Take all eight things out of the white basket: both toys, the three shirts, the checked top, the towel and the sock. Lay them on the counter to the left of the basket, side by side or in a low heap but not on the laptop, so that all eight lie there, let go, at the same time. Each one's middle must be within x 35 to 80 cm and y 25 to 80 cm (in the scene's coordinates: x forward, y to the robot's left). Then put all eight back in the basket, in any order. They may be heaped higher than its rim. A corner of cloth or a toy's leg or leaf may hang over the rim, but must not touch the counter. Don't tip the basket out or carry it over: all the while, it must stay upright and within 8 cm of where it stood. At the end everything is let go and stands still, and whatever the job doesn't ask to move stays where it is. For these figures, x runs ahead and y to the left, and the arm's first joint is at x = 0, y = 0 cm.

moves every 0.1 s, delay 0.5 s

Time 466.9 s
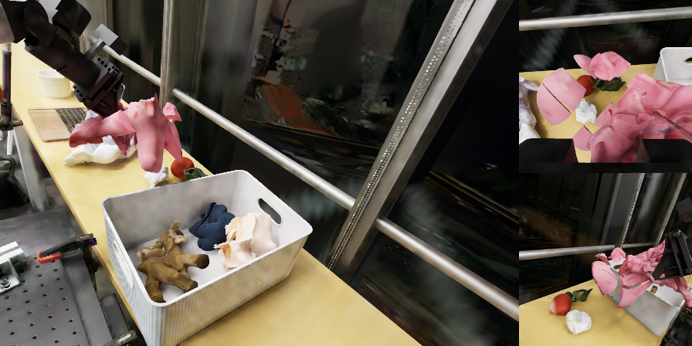C529 R432570403554565554566507426016

R532480474504506500490
R529480476504505500490
R530479477504505500490
R531479478504505500490
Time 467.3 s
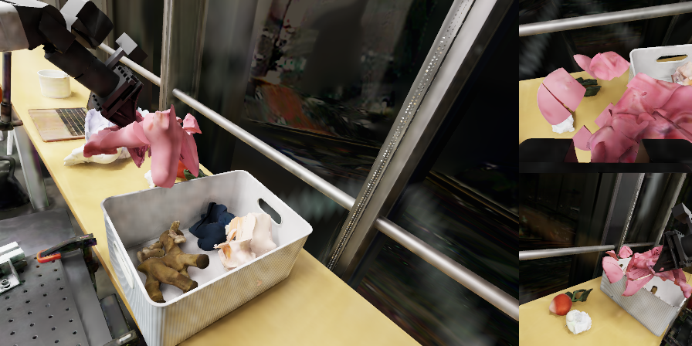C529 R445570395559565547557506418016

R530482480504505500490
R532491481503505501490
R533501482501504503490
R532504485501504504490
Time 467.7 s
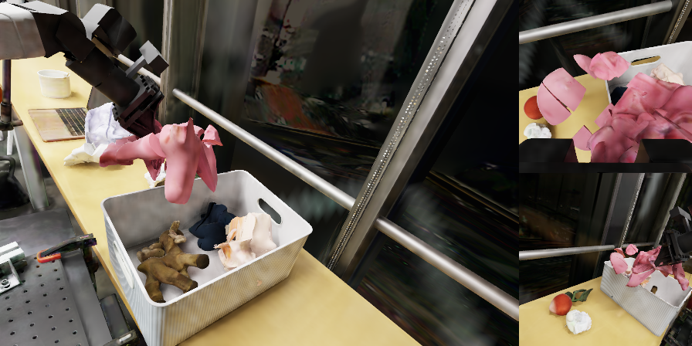C529 R457570387564566540548507413016

R531510488504502506490
R528514490506501508490
R524515493508500509490
R519524500508499510490
